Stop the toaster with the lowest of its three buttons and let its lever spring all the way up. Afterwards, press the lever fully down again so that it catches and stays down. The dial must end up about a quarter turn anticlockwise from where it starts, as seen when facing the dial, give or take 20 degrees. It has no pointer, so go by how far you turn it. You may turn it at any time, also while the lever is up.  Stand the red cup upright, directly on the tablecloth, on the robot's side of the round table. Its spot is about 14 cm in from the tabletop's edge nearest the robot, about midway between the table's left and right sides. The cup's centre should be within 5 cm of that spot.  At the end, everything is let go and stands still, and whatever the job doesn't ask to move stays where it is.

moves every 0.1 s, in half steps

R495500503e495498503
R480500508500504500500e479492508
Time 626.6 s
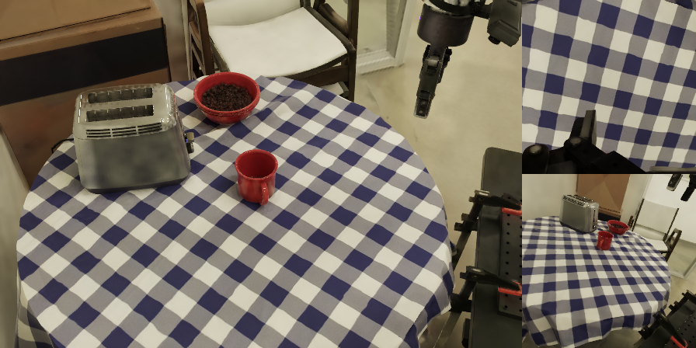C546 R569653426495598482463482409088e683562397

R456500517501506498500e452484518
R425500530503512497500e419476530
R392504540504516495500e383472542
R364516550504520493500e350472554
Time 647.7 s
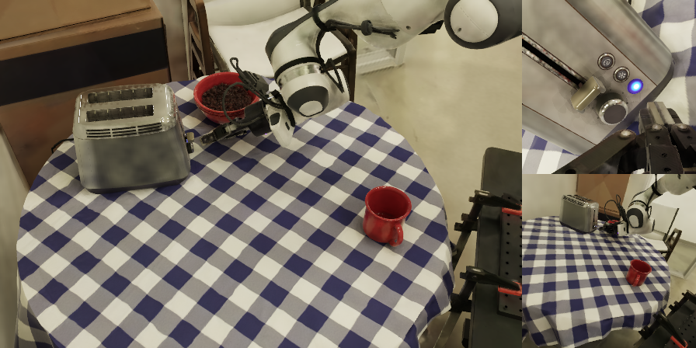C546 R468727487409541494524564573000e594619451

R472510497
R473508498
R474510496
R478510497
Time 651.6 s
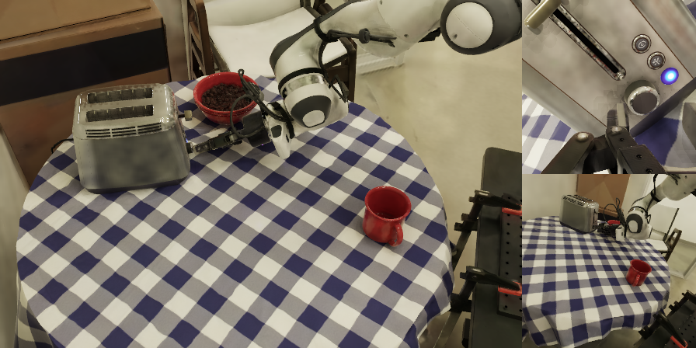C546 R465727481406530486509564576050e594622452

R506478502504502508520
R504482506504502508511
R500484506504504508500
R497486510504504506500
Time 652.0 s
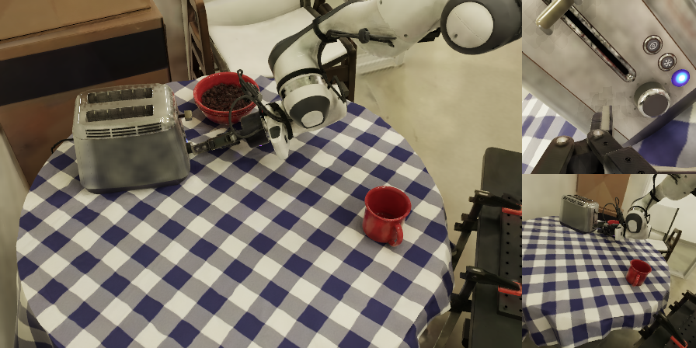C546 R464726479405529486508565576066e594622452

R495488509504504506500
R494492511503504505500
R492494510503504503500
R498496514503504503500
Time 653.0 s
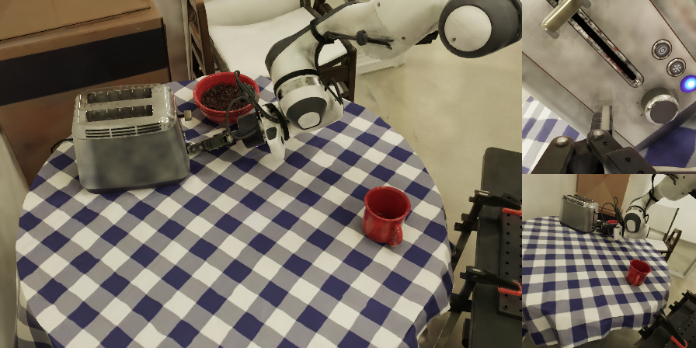C546 R462725479405528486507564577066e593623451

R502494513
R503494511
R504496508
R505498504
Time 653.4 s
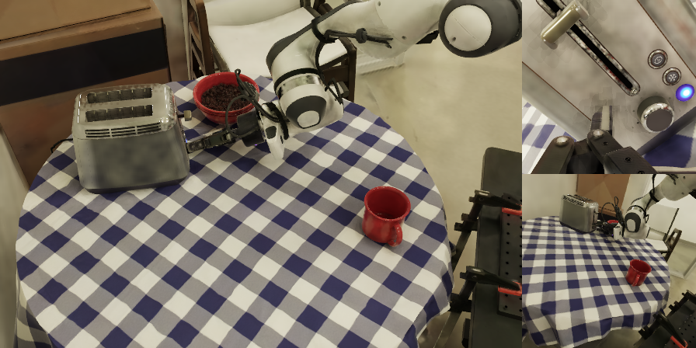C546 R462724480404526488507563577066e594623451

R506502500
R505504497
R505504497
R503502497
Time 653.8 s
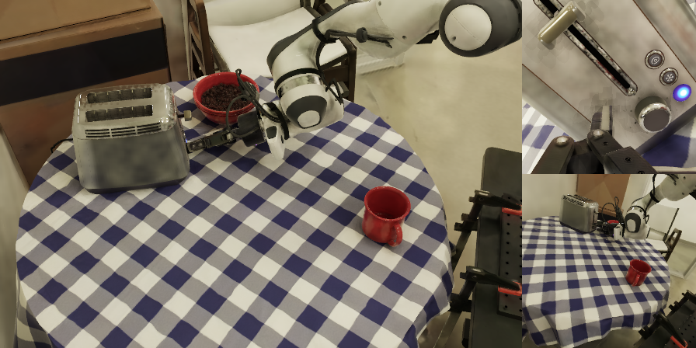C546 R462725481404526488508563577066e594623452

R503500497
R503500497
R503500497
R503500497
R503500497
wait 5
R502496501500500500460
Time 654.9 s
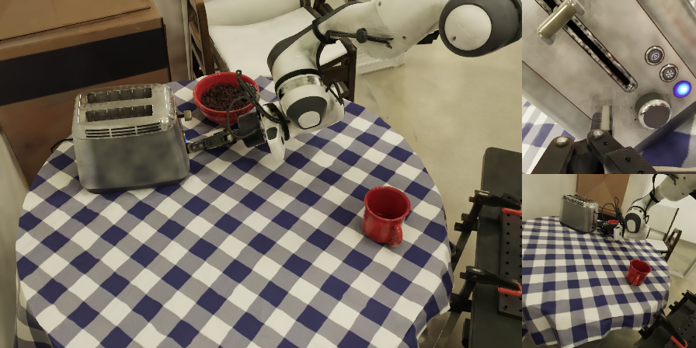C546 R462725480404527488508563577064e594623452

R502496501500500500460
R502496501500500500460
R502496501500500500460
R501498498500500500460
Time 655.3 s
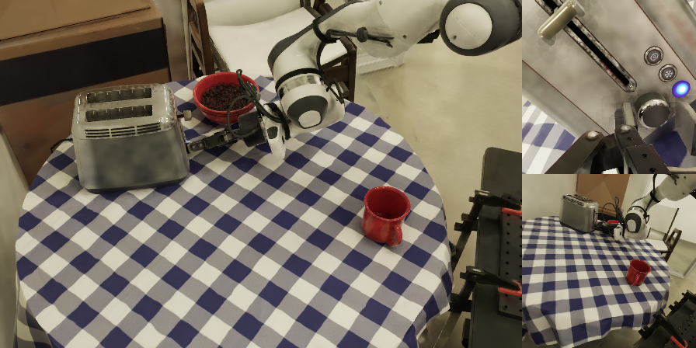C546 R463725480404527488508563577031e594623452

R499498497500500500465
R499500497500500500474
R499500497500500500475
R499500497500500500475
R499500497500500500475
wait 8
Re498500499
R499500497506498500490e498500499
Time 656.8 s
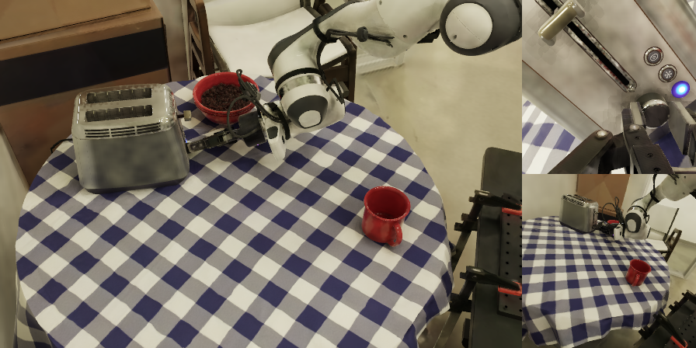C546 R463725480404527488508563577026e594623452

R499500497514496502490e498500499
R499500497524494504490e498500499
R499500497532490504490e498500499
R499500497541488505490e498500499
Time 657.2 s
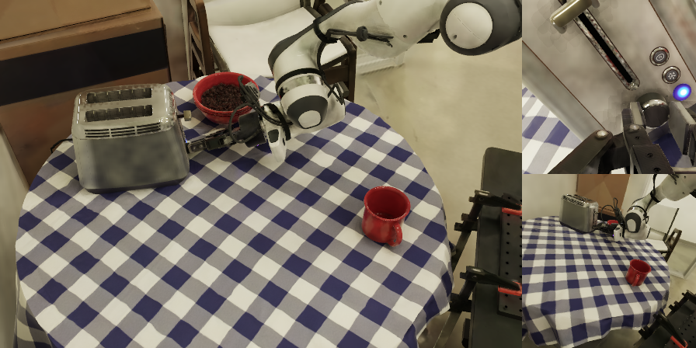C546 R463725480404527488505553585026e594623452

R498500499547486505490e498500499
R498498499554484507490e498500499
R498498499559482507490e498500499
R499498497565480509490e498500499
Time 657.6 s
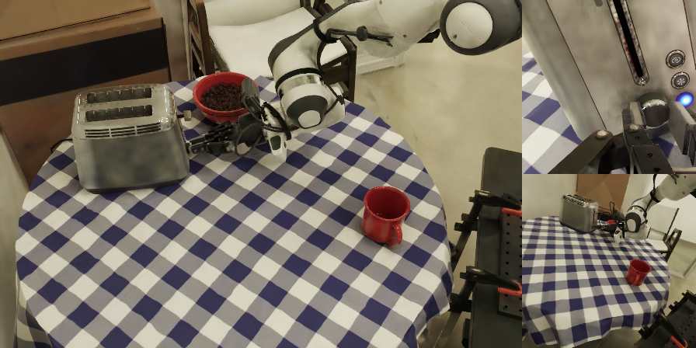C546 R463725480404527488496528596025e594622452

R498498499566480509490e498500499
R499498497569480508490e498500499
R499498497571480509490e498500499
R499498497571478509490e498500499
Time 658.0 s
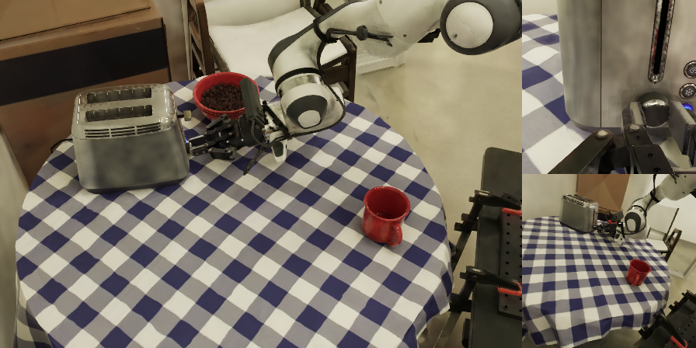C546 R463725481404527489486492599025e594622452

R499498497571478509490e498502499
R499498497568478510490e498502499
R499498497566480509490e498502499
R499498497563480508490e498502499
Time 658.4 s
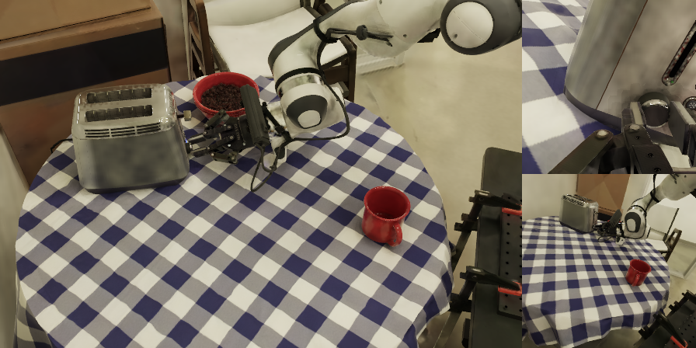C546 R463725481404527489478458588025e594622452

R498498499559482507490e498502499
R498500499554482507490e498502499
R497500497547484505490e498502499
R497500497541486505490e498502499
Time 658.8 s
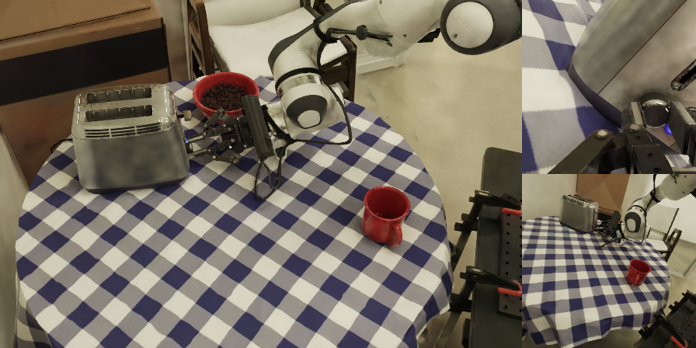C546 R463725481404527488473436572025e594622452

R497500497532490504490e498502499
R497500497522492503490e498502499
R497500497512494502490e498502499
R497500497506496500490
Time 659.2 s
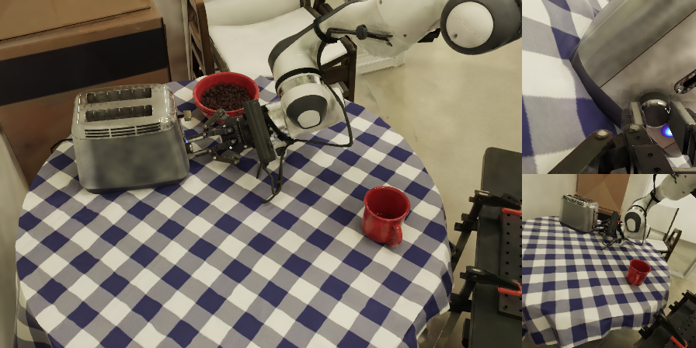C546 R463725481404527489472429564025e594622452

hold
hold
hold
hold
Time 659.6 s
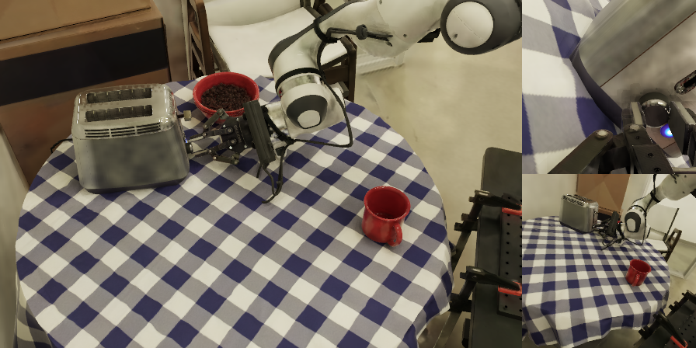C546 R463725481404527489472428563025e594622452

hold
hold
hold
hold
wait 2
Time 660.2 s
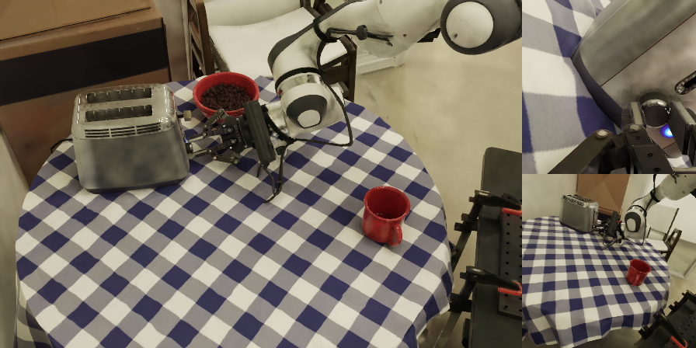C546 R463725481405527488471427563025e594622452

hold
hold
R499500497499500502520
R499500497499500502520
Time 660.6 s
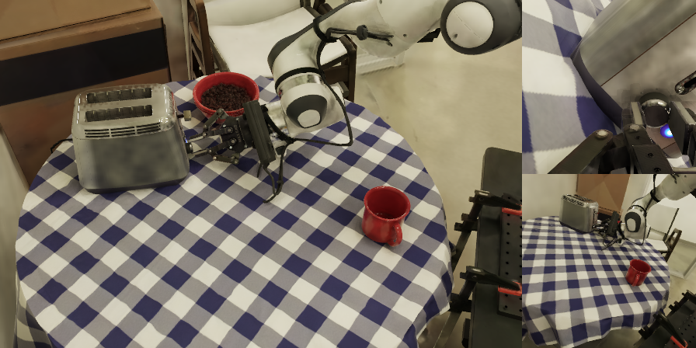C546 R463725480405527488471427562029e594622452

R499500497499500502520
R503498505497502501513
R525494519497502501505
R548488526
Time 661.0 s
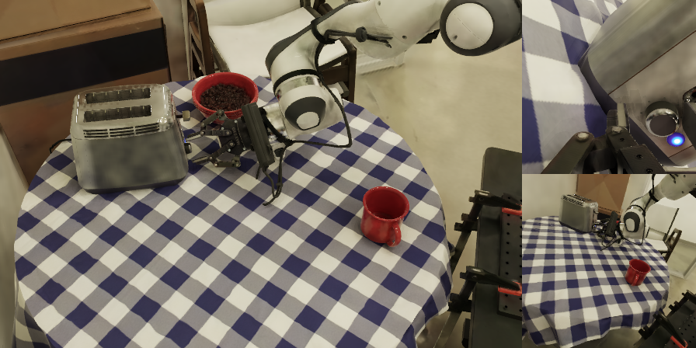C546 R462725478405528487470427562045e594621451

R565474528
R579460530
R576428525497502501460
R568400518497502501460
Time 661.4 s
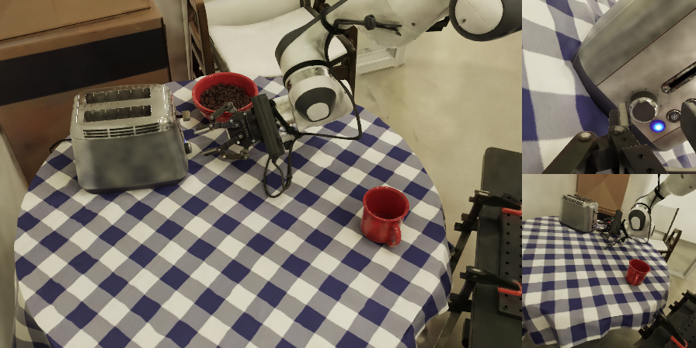C546 R468720481405527487471428562038e597615452

R551382510493500502460
R539376502489500501467
R531382502487498500476
R527392502485500499485
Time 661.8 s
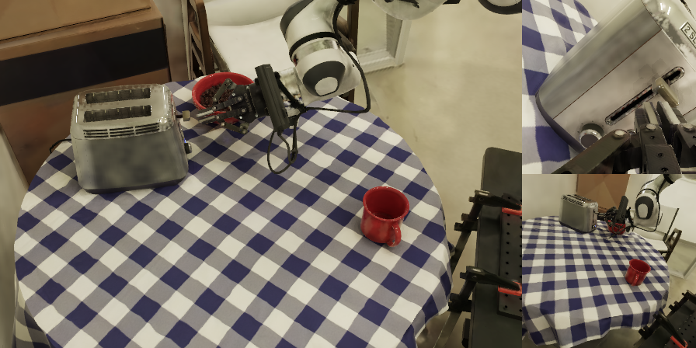C546 R469701480405526484470429564003e602603450

R513416504488502498494
R501434504492504498500
R488468504495504496500
R477494505495504496500
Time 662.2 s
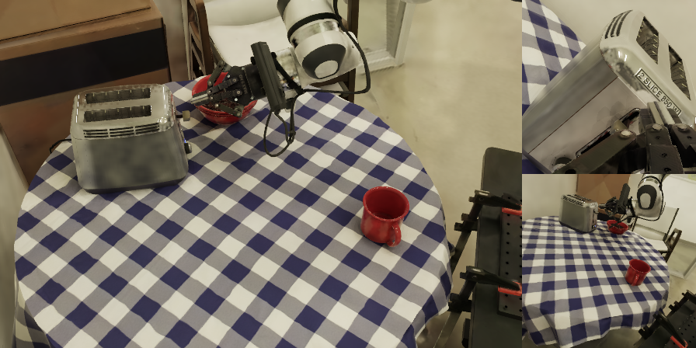C546 R466690478405525482470431565000e604597448

R473516510497504497500
R470530515497506497500
R478542522497506497500
R487550527499506497500
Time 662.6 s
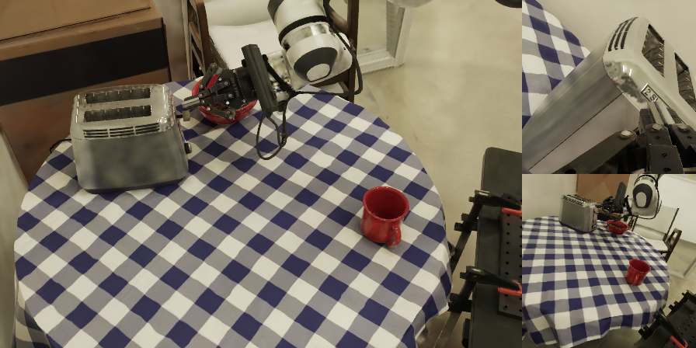C546 R462691476405525481469431566000e601599447

R496552532499506497500
R499552535499508497500
R501554534500508500500
R502556532500506500500
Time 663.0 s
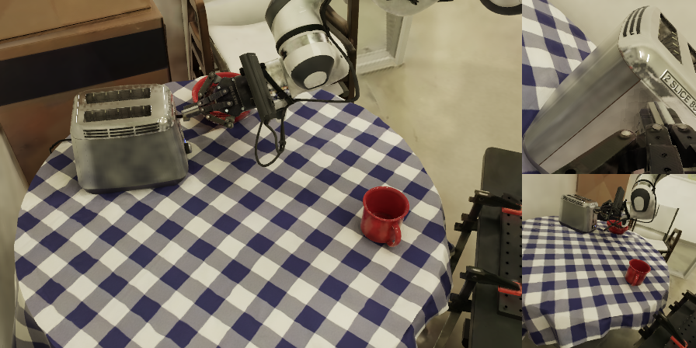C546 R462696476405526481468433567000e600603448

R502558532502506501500
R502556532502506501500
R502558532504506501500
R501562534504506501500
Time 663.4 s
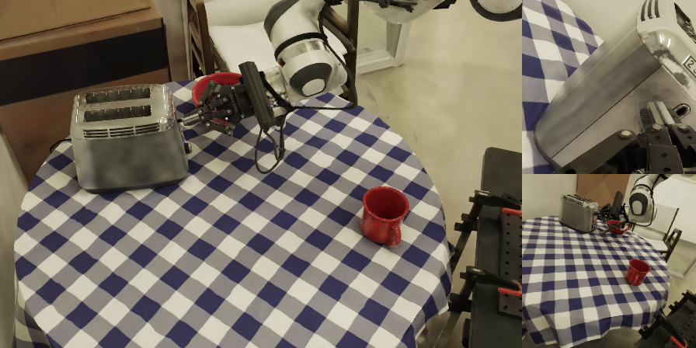C546 R462702475406527481468433567000e599606449

R503554535503506503500
R503552535503506503500
R505550537503506503500
R505546537503508503500
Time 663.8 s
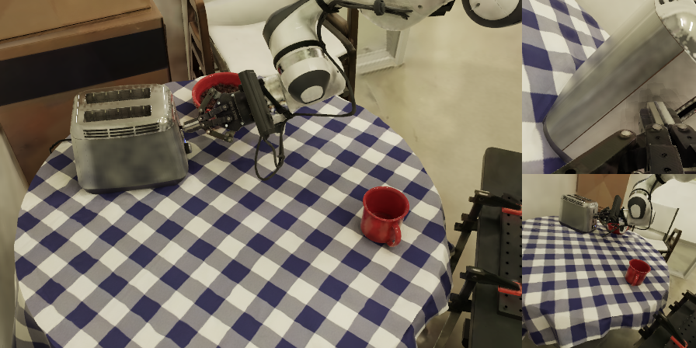C546 R461706475406527481467433567000e597609449

R505544537503508503500
R505542537501508503500
R507544538501508503500
R507548538501508503500
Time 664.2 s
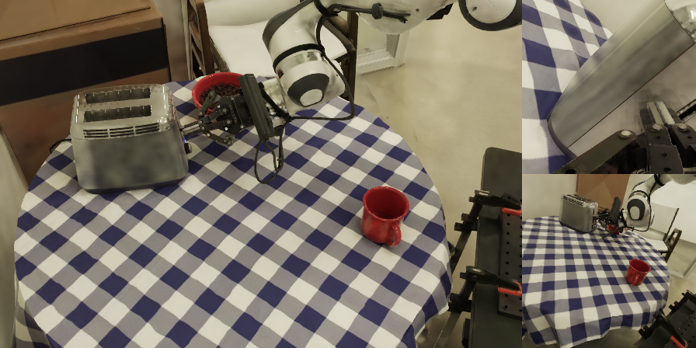C546 R461708475406527481467433567000e597611450

R507548538503508503500
R507544538503508503500
R507542538503508503500
R507538538501508503500
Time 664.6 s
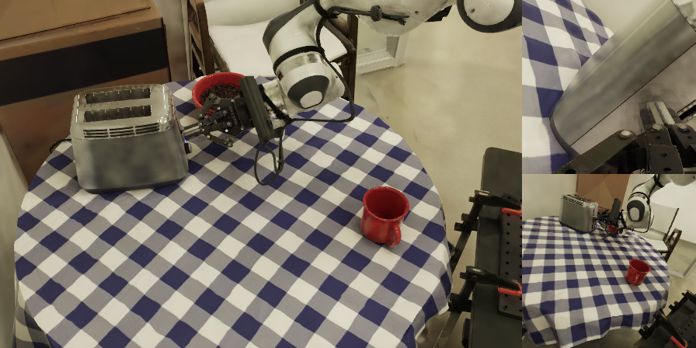C546 R461709475406527480467433566000e597611450

R507538538502508501500
R507538538502508501500
R507538538502508501500
R507538538502508501500
R507538538502508501500
R507538538502508501500
R507538538502508501500
R507538538502508501500
R507538538502508501500
R507538538502508501500
R500500500500500500500
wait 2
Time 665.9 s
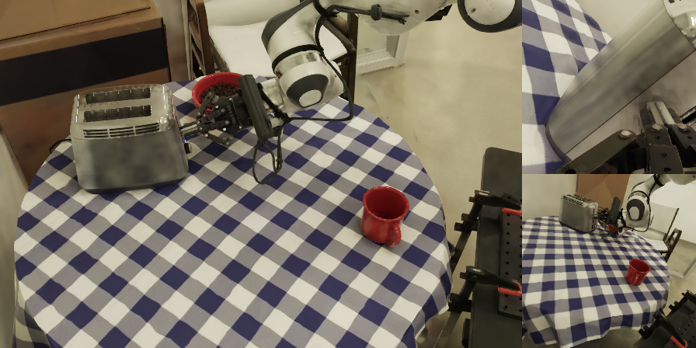C546 R460707474406526479467432566000e597611450

R508514507
R512518514
R513518519
R513516519
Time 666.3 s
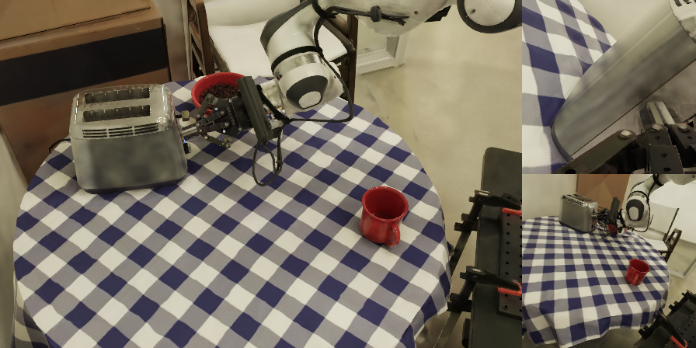C546 R460708473406526479467432565000e596611449

R510510516
R506504513
R502498507
R499496504
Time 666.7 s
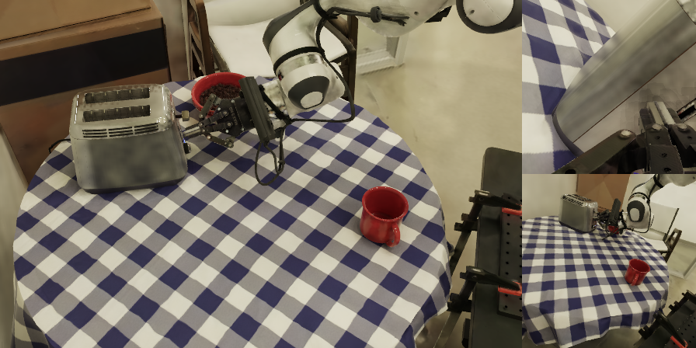C546 R461710475406527480467433566000e597612450

hold
R498496499
R498496499
R498496499
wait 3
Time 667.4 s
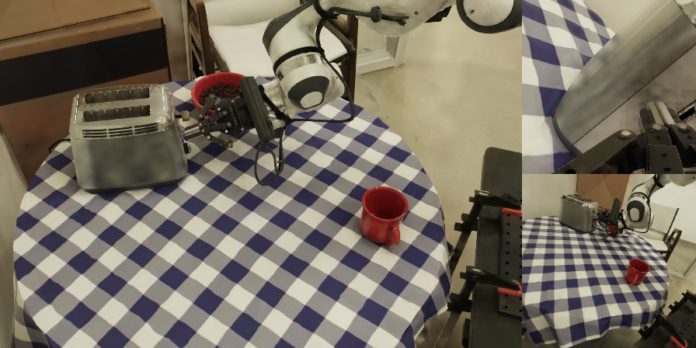C546 R461709475406527480467433567000e597611450

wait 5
R520498502
R542498505
R563496508
R573490507497500501500
R563474502487502500500
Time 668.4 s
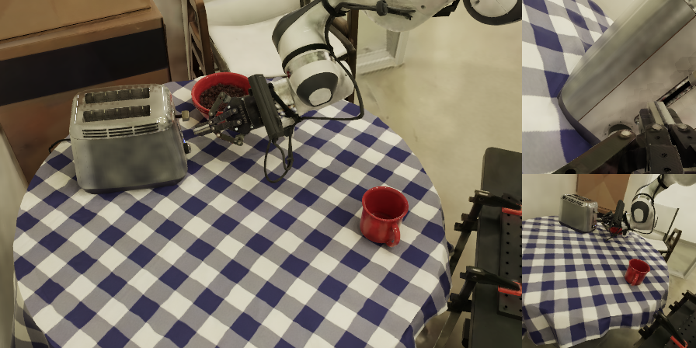C546 R468710478406528482468435568000e600609452

R547460499479506501500
R528452492470508501500
R516450490466508500500
R510452489463508498500
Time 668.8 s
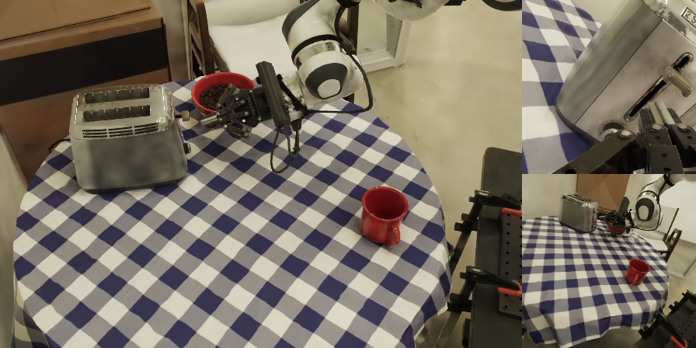C546 R471705480405527484471444578000e603604453

R509456492463510498500
R509458497461510496500
R511460499461512496500
R510460501462512494500
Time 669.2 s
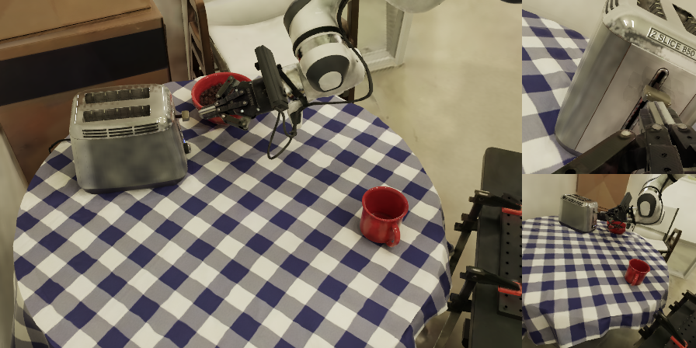C546 R470699480404525485476460588000e605601452

R510462501462512494500
R508462501464512494500
R508464501465512493500
R502468501465512493500
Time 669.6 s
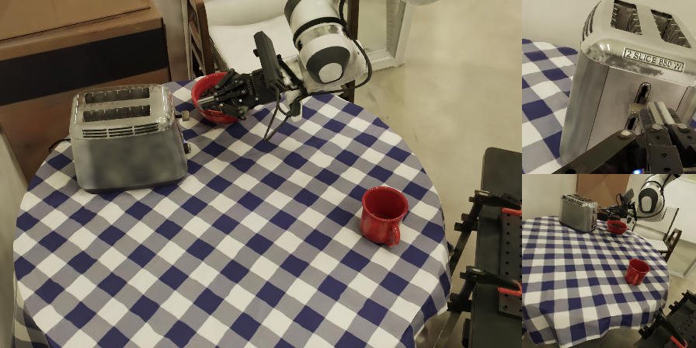C546 R470694481404525487481477595000e606598452

R496472499465512493500
R482484496468510494500
R470494494472508495500
R469500498480506498500
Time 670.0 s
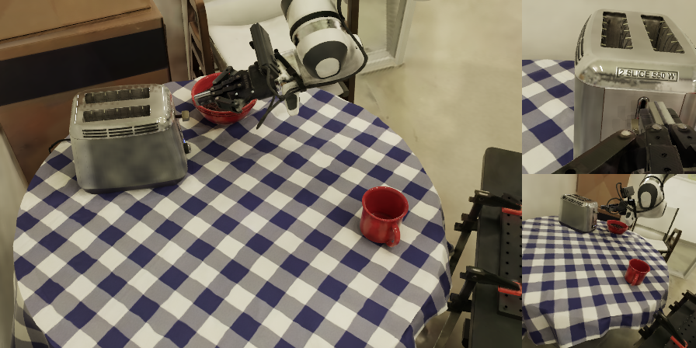C546 R468691481404526488485492599000e607597451

R466508500484506499500
R465516499488504498500
R465520499490504499500
R466522500490504499500
